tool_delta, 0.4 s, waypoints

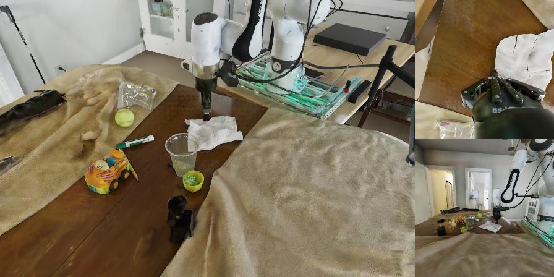R -1 587 833, 1 100 1, 6 1 -100, 1. Camera 605, 0 64 77, 100 -1 0

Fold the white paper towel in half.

R495498482499500499534
